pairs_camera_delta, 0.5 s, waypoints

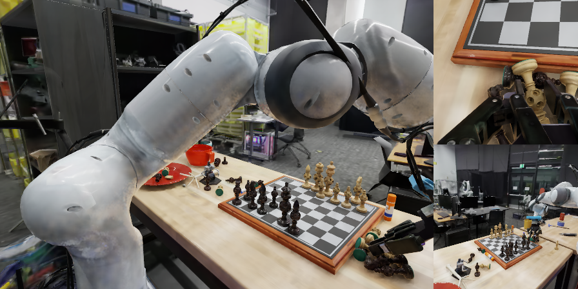R 371 240 553, -66 57 50, 60 -1 80, 31. Camera 398, 0 -97 -25

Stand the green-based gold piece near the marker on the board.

position x=+2 y=+3 z=+0 rotation rx=-0.1 ry=+0.0 rz=-0.1 grip=-31
